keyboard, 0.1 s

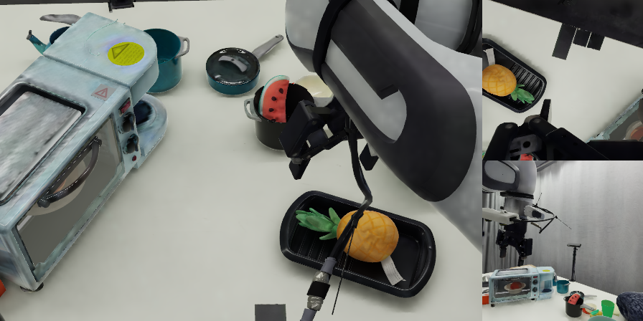R 101 578 474, -23 97 -2, -92 -23 -33, 88. Camera 955, 0 76 65, 100 0 0

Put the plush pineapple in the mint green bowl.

> d5 f10 w6 q2 l1
